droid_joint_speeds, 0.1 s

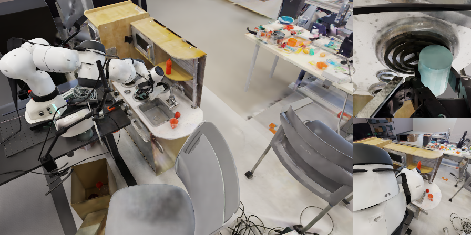R joints -54 80 47 -98 -33 131 -111, 538 38 43, -23 53 -82, -92 -40 0, 44. Camera 96 -1190 1118, 36 59 -72, 85 -53 0

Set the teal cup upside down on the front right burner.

[0.00, 0.00, 0.00, 0.00, 0.00, 0.00, 0.00, 0.95]
